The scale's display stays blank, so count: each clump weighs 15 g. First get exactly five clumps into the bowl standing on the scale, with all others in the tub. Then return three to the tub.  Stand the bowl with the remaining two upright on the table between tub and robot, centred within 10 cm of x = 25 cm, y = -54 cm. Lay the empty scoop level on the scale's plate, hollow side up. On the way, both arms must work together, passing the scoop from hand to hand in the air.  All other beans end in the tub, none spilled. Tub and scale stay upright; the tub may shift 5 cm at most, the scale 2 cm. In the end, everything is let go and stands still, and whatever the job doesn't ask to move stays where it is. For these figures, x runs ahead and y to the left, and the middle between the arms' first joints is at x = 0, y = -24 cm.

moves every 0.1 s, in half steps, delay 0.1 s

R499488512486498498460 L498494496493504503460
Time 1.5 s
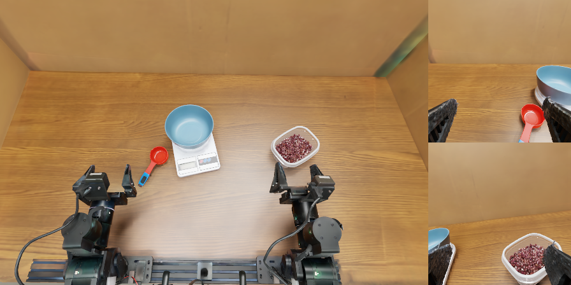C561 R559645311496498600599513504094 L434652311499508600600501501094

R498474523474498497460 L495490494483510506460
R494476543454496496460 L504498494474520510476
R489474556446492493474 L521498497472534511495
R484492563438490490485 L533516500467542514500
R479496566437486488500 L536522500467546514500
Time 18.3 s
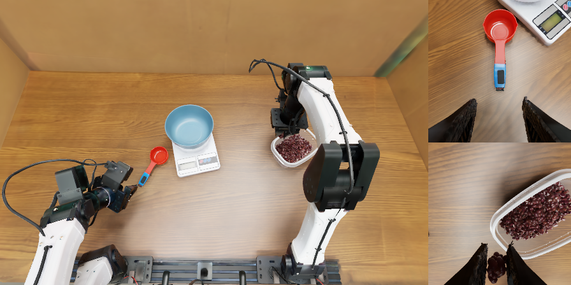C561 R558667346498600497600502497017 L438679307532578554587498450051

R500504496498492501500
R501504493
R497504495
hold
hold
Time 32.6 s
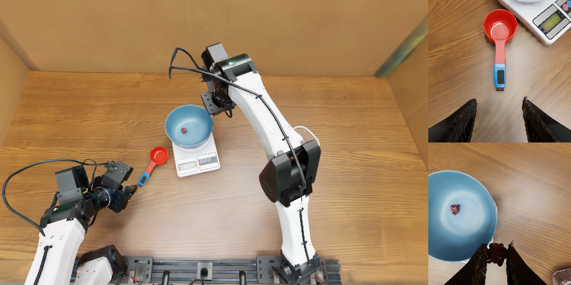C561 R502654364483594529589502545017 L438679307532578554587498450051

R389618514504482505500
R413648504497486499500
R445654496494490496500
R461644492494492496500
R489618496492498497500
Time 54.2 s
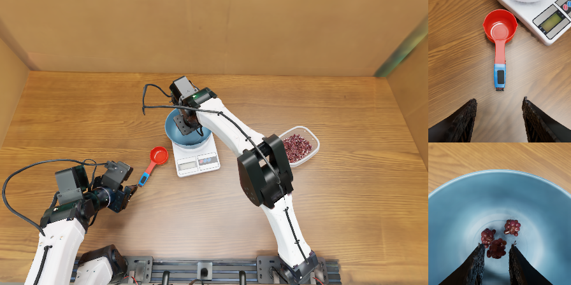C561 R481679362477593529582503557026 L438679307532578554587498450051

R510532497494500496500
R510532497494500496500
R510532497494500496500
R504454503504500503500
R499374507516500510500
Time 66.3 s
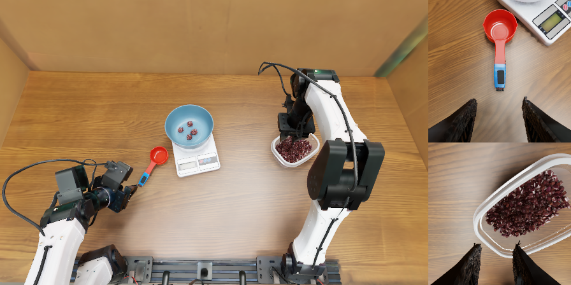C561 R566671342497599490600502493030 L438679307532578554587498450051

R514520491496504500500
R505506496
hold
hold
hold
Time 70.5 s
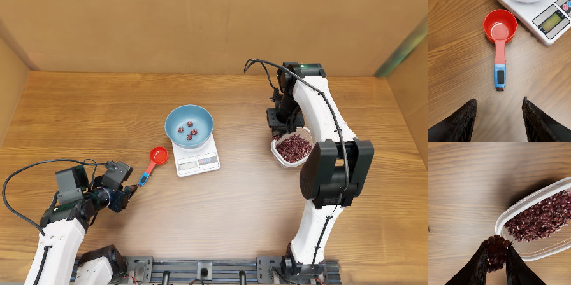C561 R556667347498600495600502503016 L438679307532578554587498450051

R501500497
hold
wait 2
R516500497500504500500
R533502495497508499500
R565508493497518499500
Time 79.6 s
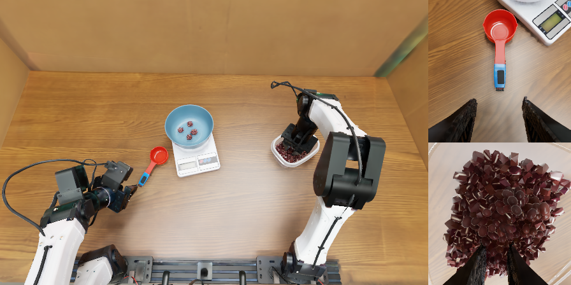C561 R573687340496600491578497437018 L438679307532578554587498450051

R486382531508454503500
R453400527509424505500
R424418535513404505500
R406446539517402503500
R408462540519410502500
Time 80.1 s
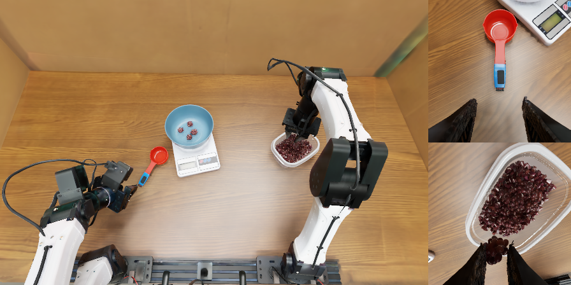C561 R566668344497600492594500465018 L438679307532578554587498450051

R434474530514432502500
R452476525513448500500
R483492511505470502500
R503508496498486501500
R506508495498492501500
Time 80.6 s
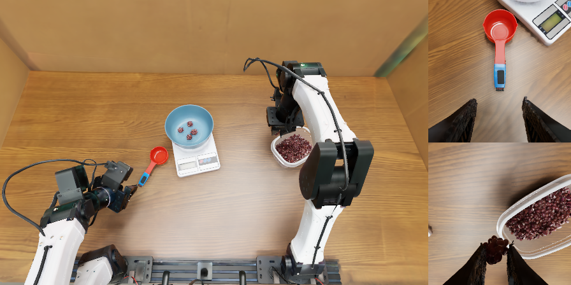C561 R556666347498600495600502500018 L438679307532578554587498450051

R505506496
hold
hold
hold
hold
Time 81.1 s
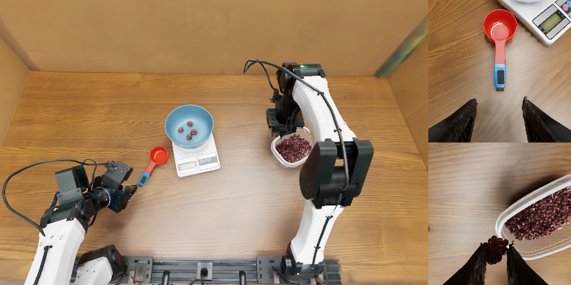C561 R556667346498600494600502502018 L438679307532578554587498450051

R472484511504490500500
R442470522509482500500
R400466533513472500500
R369474537514464502500
R349488537515462504500
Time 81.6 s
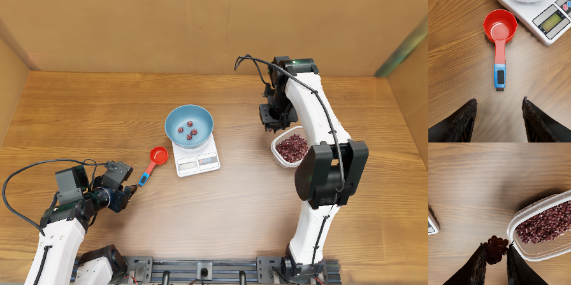C561 R547662350497600500599503512018 L438679307532578554587498450051

R345492542518462505500
R339488540523464507500
R338484541527466509500
R338482536530468512500
R338484536531470514500
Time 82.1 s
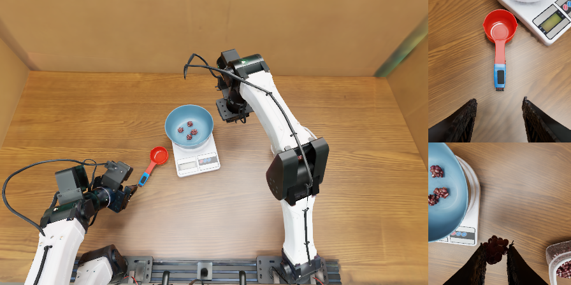C561 R515659357491599514592503538018 L438679307532578554587498450051

R351518523523472511500
R361550512515474508500
R391586500506480504500
R415610490500484500500
R449616482495490498500
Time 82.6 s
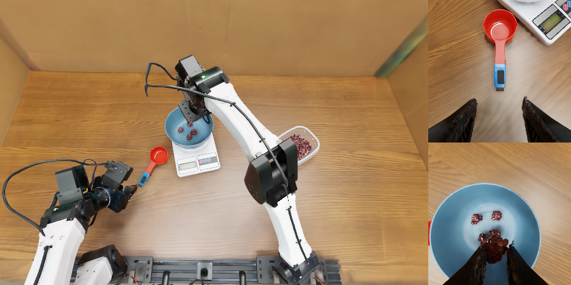C561 R486664363478593529584502555018 L438679307532578554587498450051

R468612480494492496500
R493588490494498496500
R508566498494502496500
R509542500495502498514
R504530498496502497512
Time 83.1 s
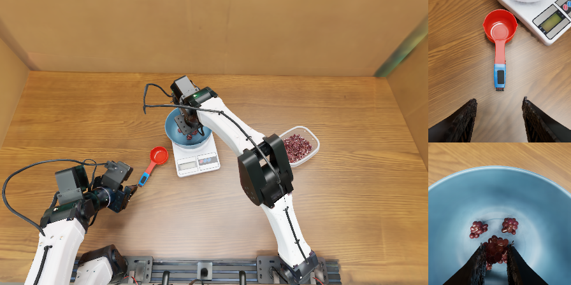C561 R482679362478593528582503557021 L438679307532578554587498450051

R504526498496502497507
R501522497
R501520497
R501520497
R497484504498500501500
R493448508501500502500
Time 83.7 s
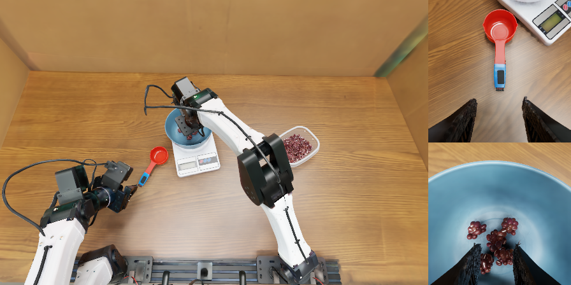C561 R483680362478594527582503557030 L438679307532578554587498450051

R502428495496500497500
R508422485493502495500
R520446468487500491500
R520462468487500491500
R516480472488500493500
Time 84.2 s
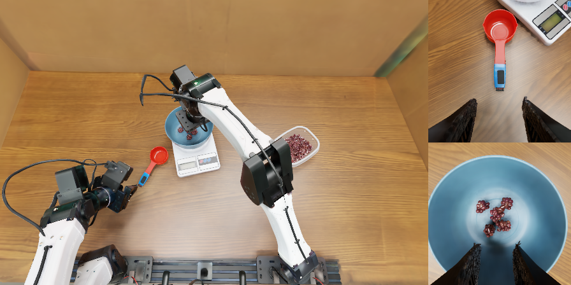C561 R487668356484597519582503557030 L438679307532578554587498450051

R510484484493500495500
R505506491494500496500
R504524494494500496500
R500524496494500496500
R501524497496500495500
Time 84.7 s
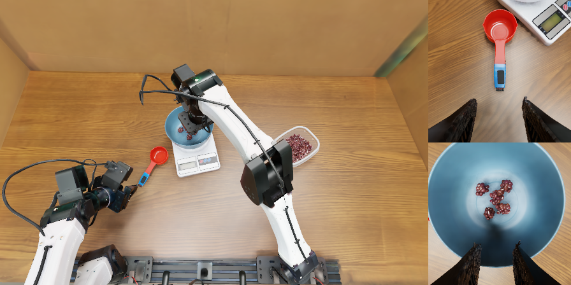C561 R489666352487598514582503556030 L438679307532578554587498450051

R501518497
R501518497
R499518498
R499516498
R499516498
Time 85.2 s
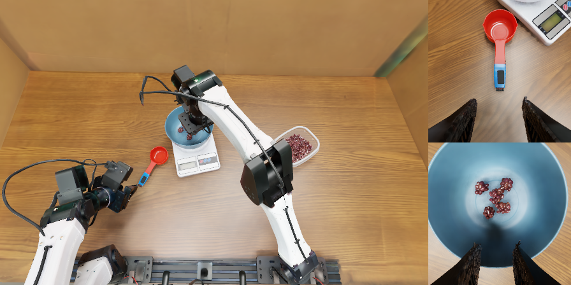C561 R490667352488598513582503556030 L438679307532578554587498450050

R499516498
R499516498
R499516498
R499516498
R499516498
R499516498
R499516498
R499514498
R499512498
R499512498
R499512498
R499512498
R497510499
R497510499
R497510499
R497510499
R497508499
R497508499
R492480515509508509500
R484450530520514519500
R477506549519528522500
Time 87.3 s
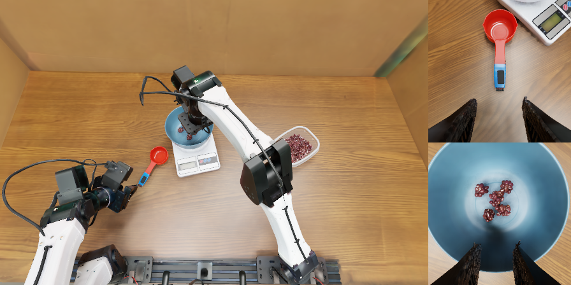C561 R488668353486598515583503556030 L438679307532578554587498450050

R475558563516538523500
R480568561512540525500
R484562554510540526500
R492558535505530520500
R499558516500520513500
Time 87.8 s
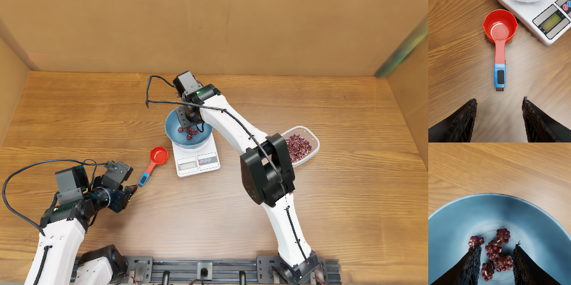C561 R482677367474590535591510541030 L438679307532578554587498450050

R503552505498512505500
R504544503497508504500
R503528501499506503500
R503520501496506502500
R504512498496504502495
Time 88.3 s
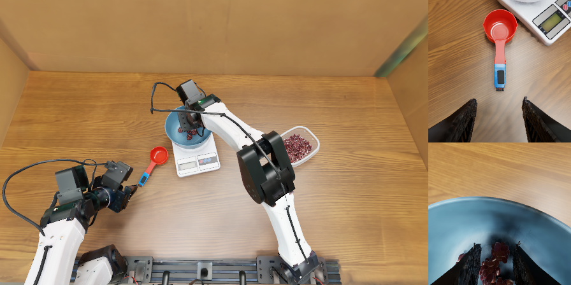C561 R482684369472588538592514536030 L438679307532578554587498450050

R503508501498504501495
R503508501498504501494
R501506502498504501494
R501506502498504501494
R501506502498504501494
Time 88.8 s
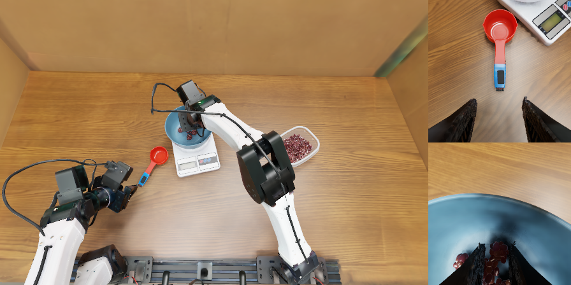C561 R482685369472588538592514536021 L438679307532578554587498450050

R501506502498504501494
R501506502498504501494
R501506502498502501495
R500506500498502501495
R487470495498498501507
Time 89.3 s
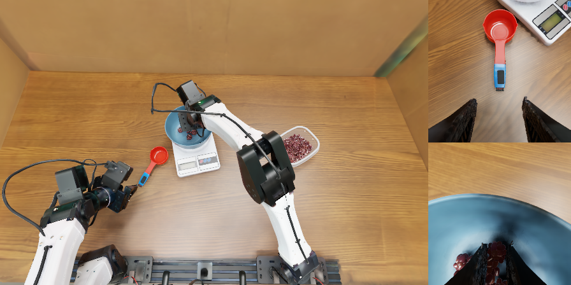C561 R482685369472588538593514535017 L438679307532578554587498450050

R471432490497496499500
R480398501
R491372518510500506500
R510372515509504505500
R526376507506506504500
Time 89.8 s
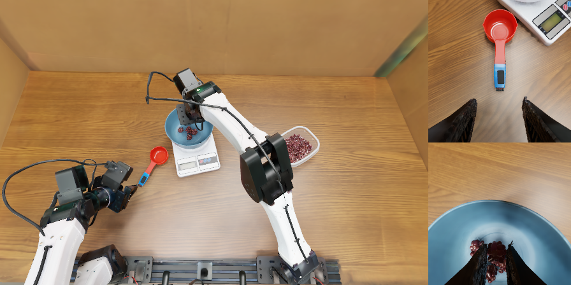C561 R483673367475591533593513533017 L438679307532578554587498450050

R545402510503508501500
R558430510500512500500
R551454509499510498500
R537462507500506500500
R515478504503502501500
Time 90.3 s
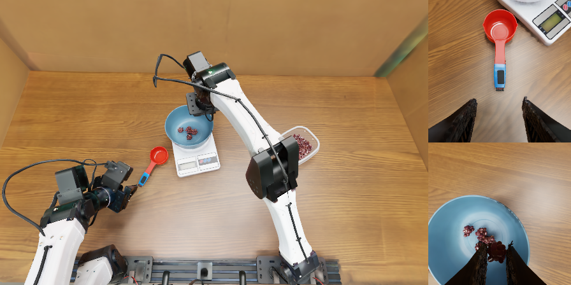C561 R493662367480593530596512527017 L438679307532578554587498450050

R505502497500500500500
R500504496
R502498495
R499488498
R499488498
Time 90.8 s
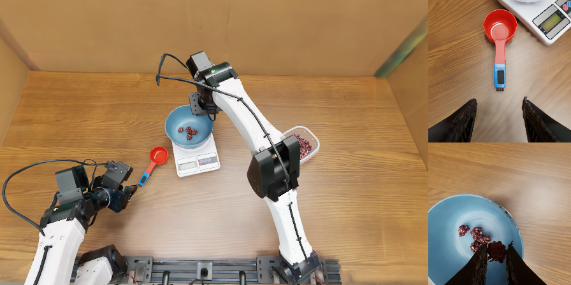C561 R495663367481594529596511525017 L438679307532578554587498450050

R499488498
R499488498
R499488498
R499486498
R499486498
R499486498
R499484498
R497482499
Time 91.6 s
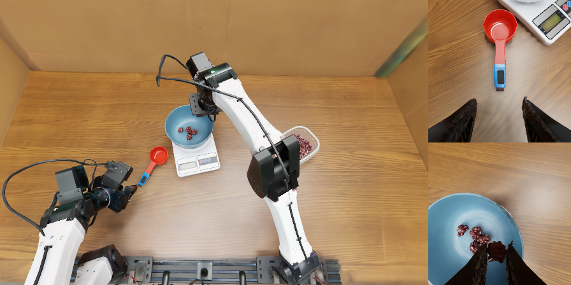C561 R495664367482594528596511525017 L438679307532578554587498450050

R498480501
R498480501
R497480499
R498480501
R498480501
R497480499
R498480501
R497480499
R497480499
R498480501
R498480501
R498480501
R498480501
R519450489
R541418478504502500500
R577422471496506495500
R602438473492508493500
R624464476486510489500
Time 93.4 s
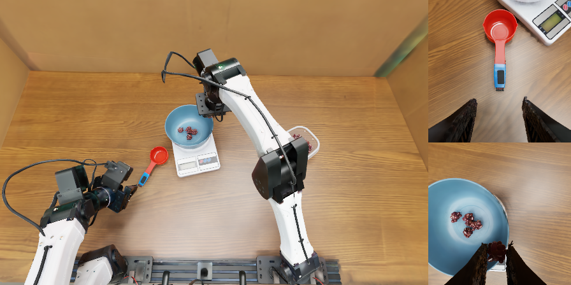C561 R503659362486596523597509522017 L438679307532578554587498450050

R634488469479510488500
R640500459474512488500
R639504457472512489500
R639500457476514492500
R637498458479514494500
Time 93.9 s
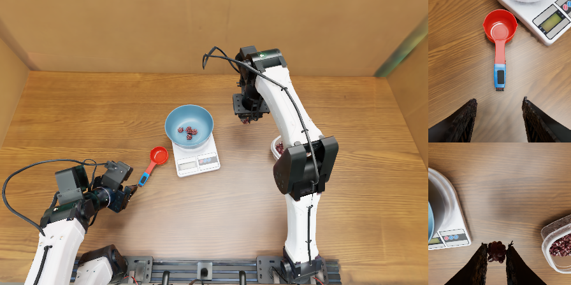C561 R533660356496600505600504507017 L438679307532578554587498450050

R636498461486516498500
R636498463491518500500
R631512463489518501500
R627524463487518502500
R603542470490514503500
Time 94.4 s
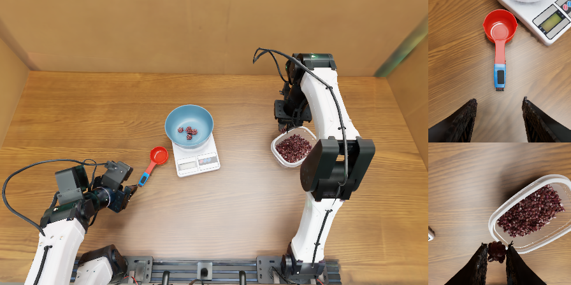C561 R564663348497600493599502489017 L438679307532578554587498450050

R584552475494512501500
R551578477492506502500
R532596480487504502500
R517578481488502503500
R512562483490500503500
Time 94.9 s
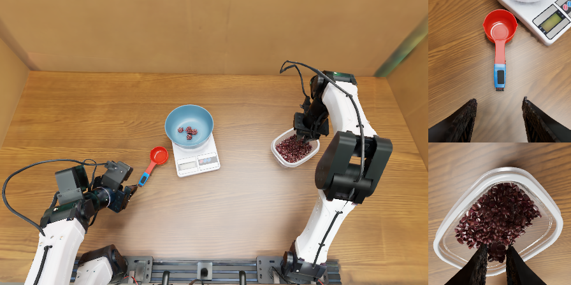C561 R579677345495599490598502479017 L438679307532578554587498450050

R506544486492498502514
R504530489492498502514
R500522491492498502508
R501522493492498502500
R501522493492498502500
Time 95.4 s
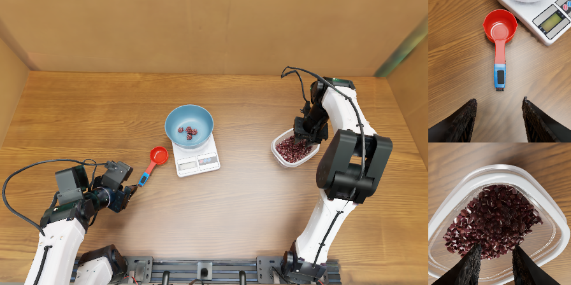C561 R580680344495599489597502478030 L438679307532578554587498450050

R501522493494498501500
R501486502
R503450507496498502500
R475422526503488501500
R443412539508480498500
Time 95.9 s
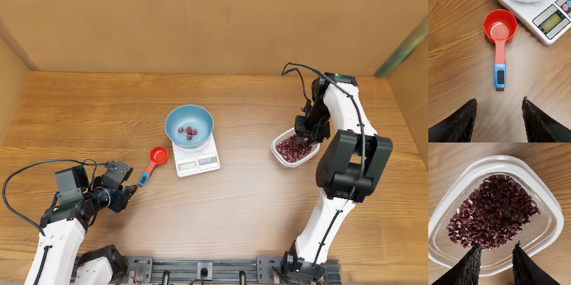C561 R580675344495599486597502478030 L438679307532578554587498450050

R398444552513468498500
R363476566517458498500
R351496563515456499500
R353502558513458500500
R359498557519462502500
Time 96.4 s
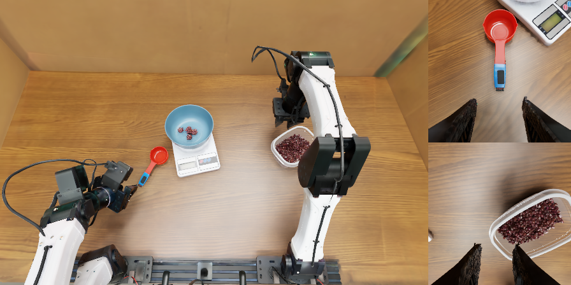C561 R557663354498600497600502501030 L438679307532578554587498450050

R361496556524464504500
R361494556529466504500
R362494554529468506500
R356496537525466506500
R350500521521466506500
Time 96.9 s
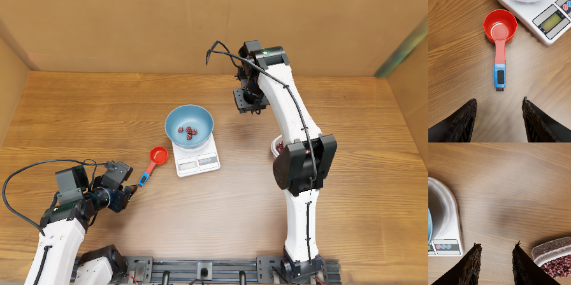C561 R528659365493598517597503525030 L438679307532578554587498450050

R353508480508464503500
R356514450497464499500
R379536425488466493500
R397556416481468489500
R422568431483474488500
